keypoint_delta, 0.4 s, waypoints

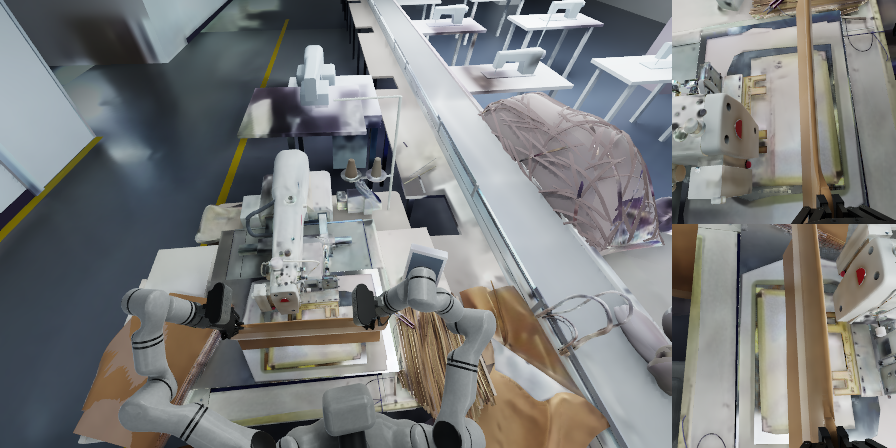R 60 877 378, -36 92 17, -6 -20 98, 9. L -309 876 356, 33 92 22, 7 21 -98, 8. Camera 1207, -1 75 66, 100 2 0

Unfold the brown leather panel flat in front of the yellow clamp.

R506496460500499490501506473 L506496455500500489501507473
